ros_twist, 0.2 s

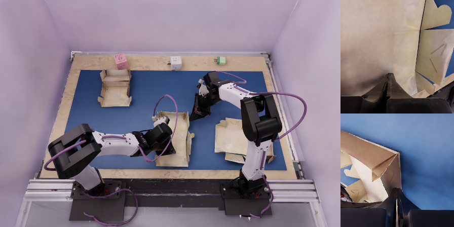R 321 -96 43, 3 55 -84, -4 -83 -55, 0. L 167 -10 20, 35 -49 -80, -3 -86 51, 0. Camera -163 6 959, 48 0 -88, 0 -100 0

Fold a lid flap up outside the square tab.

right_twist: {linear: {x: 0.000, y: 0.000, z: 0.000}, angular: {x: 0.00, y: 0.00, z: 0.00}}
right_gripper: {position: 0.000}
left_twist: {linear: {x: 0.000, y: 0.000, z: 0.000}, angular: {x: 0.00, y: 0.00, z: 0.00}}
left_gripper: {position: 0.000}
